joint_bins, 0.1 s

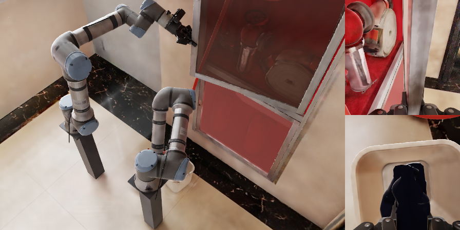R joints -58 -174 -131 40 95 -43, 330 -216 251, 3 12 -99, 97 -26 0, 36. L joints -99 -96 -84 -54 35 49, 547 -155 1139, 20 -86 -47, -97 -23 0, 15. Camera -538 -906 2253, 47 39 -79, 64 -77 0

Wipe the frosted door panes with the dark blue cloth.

128 130 127 128 128 128 0 128 128 128 128 128 128 1
